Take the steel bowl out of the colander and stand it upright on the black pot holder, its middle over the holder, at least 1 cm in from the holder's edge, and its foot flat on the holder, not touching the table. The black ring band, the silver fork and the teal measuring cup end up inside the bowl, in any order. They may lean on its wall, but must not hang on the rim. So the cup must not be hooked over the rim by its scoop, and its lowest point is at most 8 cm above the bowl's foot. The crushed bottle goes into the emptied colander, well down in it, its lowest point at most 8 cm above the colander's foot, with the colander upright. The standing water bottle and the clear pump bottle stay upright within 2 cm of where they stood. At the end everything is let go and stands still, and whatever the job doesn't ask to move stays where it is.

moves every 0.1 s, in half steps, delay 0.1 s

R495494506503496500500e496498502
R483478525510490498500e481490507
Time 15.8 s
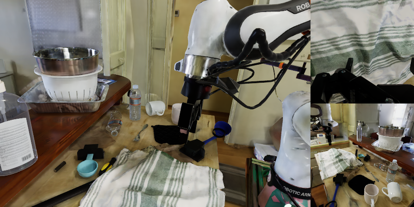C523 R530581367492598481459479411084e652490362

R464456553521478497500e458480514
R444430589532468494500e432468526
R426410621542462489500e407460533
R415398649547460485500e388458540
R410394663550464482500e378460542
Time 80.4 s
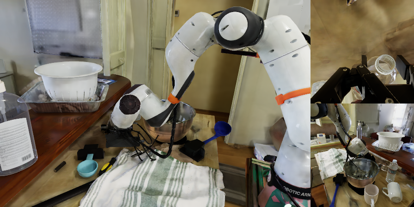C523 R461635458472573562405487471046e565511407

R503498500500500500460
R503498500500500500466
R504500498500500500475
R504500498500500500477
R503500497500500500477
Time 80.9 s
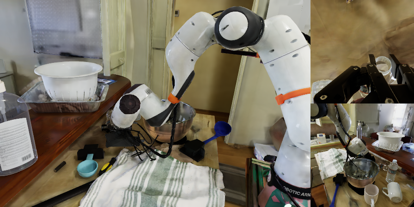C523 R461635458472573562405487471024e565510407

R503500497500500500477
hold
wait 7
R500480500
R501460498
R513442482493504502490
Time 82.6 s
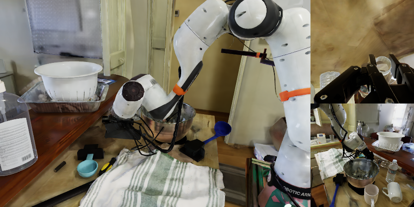C523 R464622451471575559405480478023e572501401

R538410459488512505490
R530394468489510506490
R520370475492508506490
R511352481493506508490
R503340484495504509490
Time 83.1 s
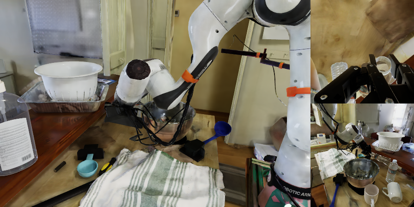C523 R468604445471577556404473488023e583491392

R498336487498502509490
R492340488496502507490
R489346488498502506490
R482352490498502506490
R474356490496502505490
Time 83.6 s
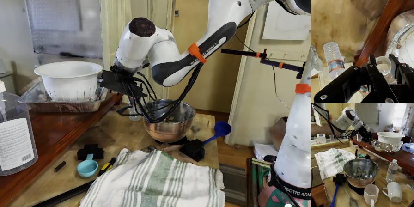C523 R466573442466575556407464491023e595485381

R465378491495500503490
R460396491496498502490
R438410491492496501490
R419414490489492501490
R403422490485490502490
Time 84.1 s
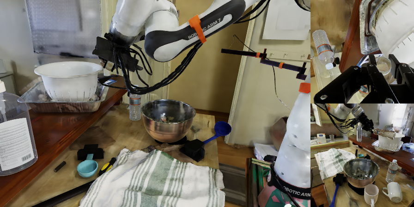C523 R461549441461573556410458492023e599483377

R389434490480488501490
R386456493476486503490
R385472495472484502490
R392488496469484502490
R398496496467486501490
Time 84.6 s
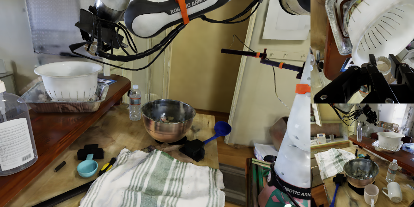C523 R447535438455575548412452492023e593485381

R408504496467486501490
R415510497466488499490
R421518500465488501490
R426522502463490500490
R431528506460490500490
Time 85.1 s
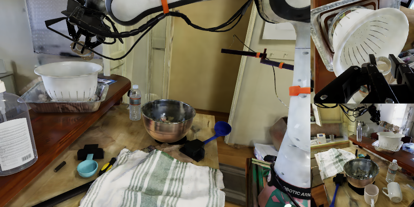C523 R435535438451581533414449496023e583490389

R434532512457492500490
R435536517455492503490
R436540521452494503490
R438544523455494503490
R441546522458494503490
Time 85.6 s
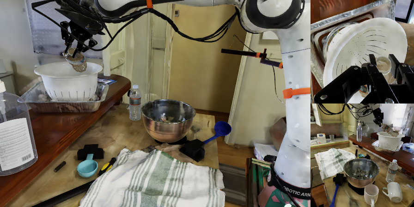C523 R427540439450585515415449507023e575497396

R446550519462494504490
R450552518465492504490
R463554512473492503490
R471550509480492504490
R480544504485494502490
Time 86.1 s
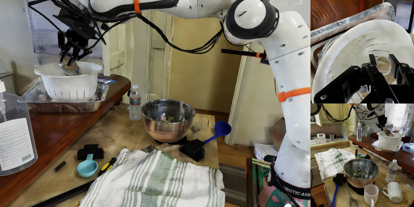C523 R421549442450586501415450516023e567505403

R485536502489494504490
R485528502490494505490
R486526504490494505490
R487526502492494506490
R487528502492494506490
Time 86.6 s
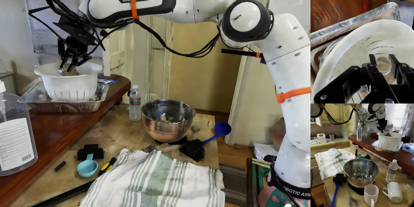C523 R420554443451587499414451516023e566508404

R490530502492494506490
R492526503490496505490
R493520505490496505490
R495514506493496505490
R493512505493496505490
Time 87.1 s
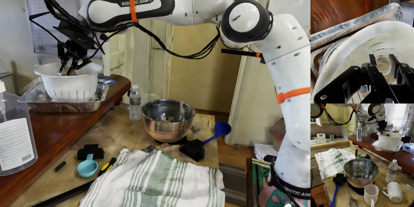C523 R419557442450587498414451516023e566508405

R493510505493496505490
R495510506493496505490
R495510506493496505490
R496508505495496503490
R496504502
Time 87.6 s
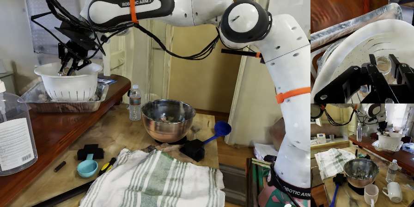C523 R419558443449586496415450516023e566508406

R495500496
R497496495
R497498495
hold
hold
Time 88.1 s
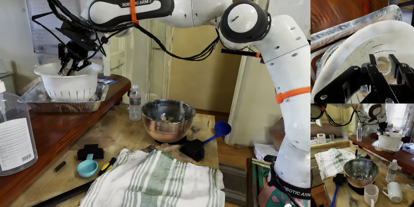C523 R419559443448585494415450516023e566509407

hold
hold
R499498502500502500514
R499498502500502500513
R499498502500502500513
R499500502501500498506
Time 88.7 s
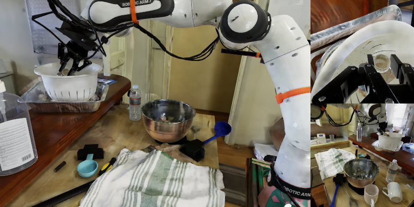C523 R419559443448585494415449516033e566509407

hold
hold
hold
R503502503
R504502501
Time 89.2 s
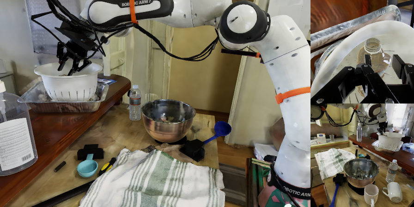C523 R418559443448585494415449516036e565509406

R504500501
hold
hold
hold
hold
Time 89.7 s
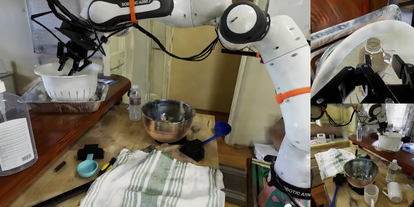C523 R418559443448586494415450516036e565509406

hold
R506486502500502500507
R510470501500502500507
R514454502500500500506
R520444499
R528442492
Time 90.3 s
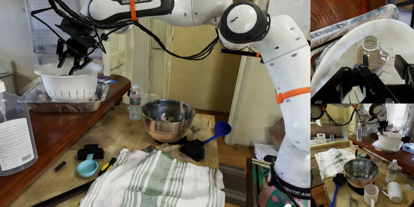C523 R419555443448585495415450516043e566509406

R532442485
R549458463501498498500
R564474445504496495500
R562492448504496495500
R571510440505494497500
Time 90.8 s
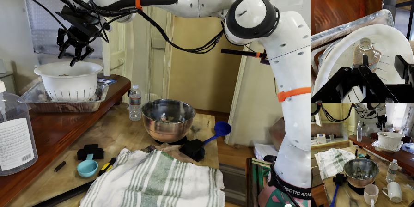C523 R423547440449586496415450514043e569504403

R575524435507494498500
R578544435508492499500
R580558432511490499500
R573558444510492501500
R569568451510492501500
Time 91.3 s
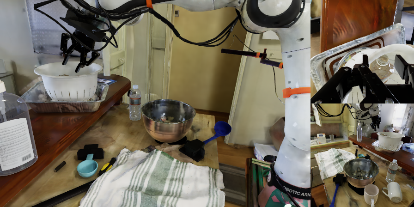C523 R431551429451587496413452508043e577496396

R565576459510492501500
R560574465509492502500
R557580468509492502500
R556584469509492502500
R556588469510492504500
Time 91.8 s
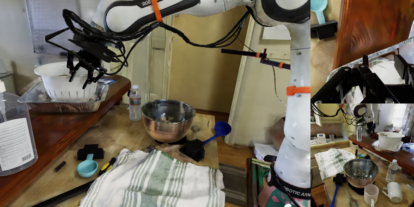C523 R438564422453588498412453502043e583491392

R545566476509494502500
R545566476509492502500
R544566474509492502500
R546576471510490504500
R539560476510492504500
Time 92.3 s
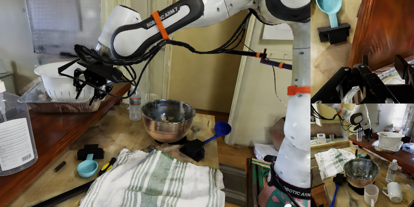C523 R444578418453588499412453497043e584490391

R539564473510492504500
R538568475511492502500
R539580473513490503500
R534564479511492502500
R528566480509494502500
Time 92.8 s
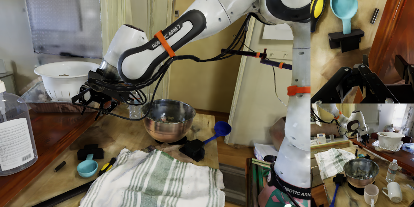C523 R449592414454589500412454491043e583491390

R523564483509494502500
R517564483509494502500
R514560483507496504500
R510544485505498504500
R508536488505498504500
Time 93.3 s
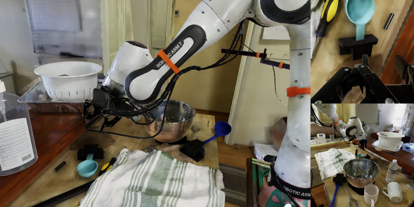C523 R452603411455589502412456485043e581492391

R506528490
R504526490
R505524488
R505524488502498504500
R505524488
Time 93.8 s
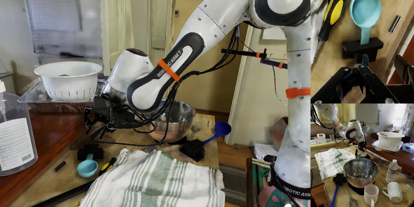C523 R452608410455589503412456484043e578493391

R504524490
R504520490
R504514490
R504508490
R504504493
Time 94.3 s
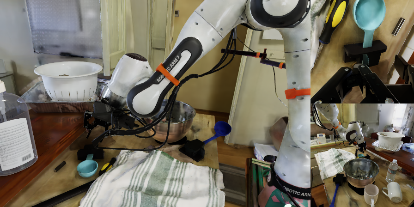C523 R452611410455589503412457483043e577495392

R504502493
R505502494
R507502495
R504500498
hold
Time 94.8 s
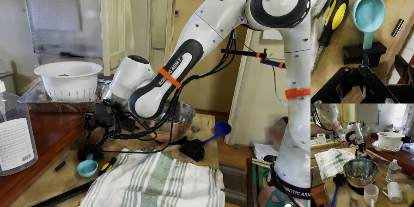C523 R452612409454589503412455483043e576495392

R502496501
R502496501
R502496501
R502496501
R502496501
R502496501
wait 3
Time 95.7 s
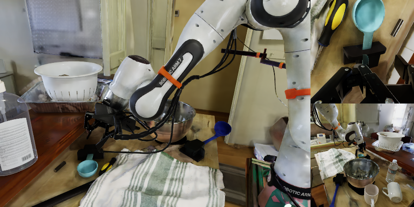C523 R452611409453588503413454483043e576495392

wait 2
R495526496503500500500
R487552494
R477576490503498500500
R467588487502498501500
R465576488
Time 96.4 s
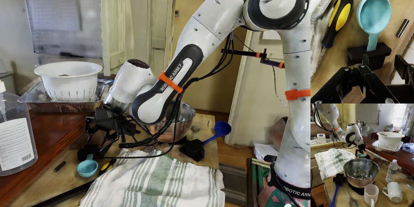C523 R453616409454589505412456482043e574496391

R460568494
R459556499
R459550501
R465540501
R467538501
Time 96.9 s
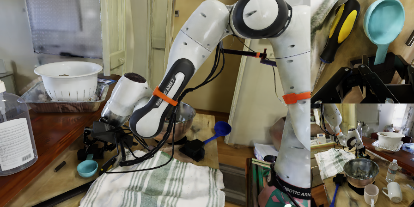C523 R451626407455589505412456482043e567501391

R469534499
R470532501
R472532499
R472534499
R472534499
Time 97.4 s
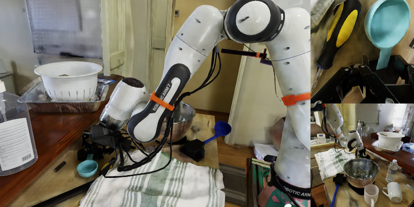C523 R449630408455589505412456482043e564504392

R472530499
R474524499
R476520497
R477516499
R479514497
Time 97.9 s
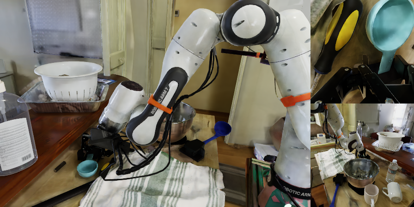C523 R448632408455589505412456482043e562505392

R480514499
R483514498
R487512499
R492506501
R496502502
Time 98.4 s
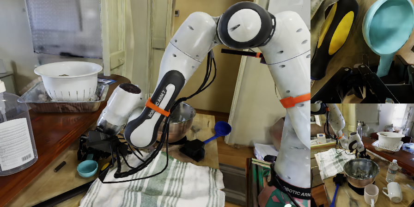C523 R446634407454588505413455481043e560507392

hold
R503496500
R506496500
R506496500
R506496500
R506496500
R506496500
R506496500
R506496500
R506496500501500498460
R506496500501500498460
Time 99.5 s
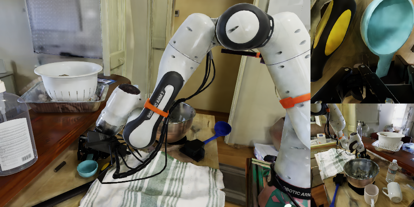C523 R445635408453588505413455481042e559508392

R506498500501500498460
R506498500501500498469
R504500498501500498479
R504500498500500500480
R503500500500500500480
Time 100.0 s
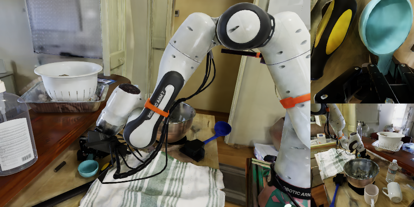C523 R446634408453588505413455481022e560508392

R503500500500500500480
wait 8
R500484497
R500468494
R505454494498500499490
R514446493495500496490
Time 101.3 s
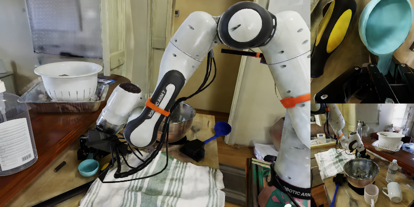C523 R446632408453588506413455481021e561506391

R528448495494498492490
R541450501491498489490
R559458512491494486490
R572462518492492485490
R583458527496488486490
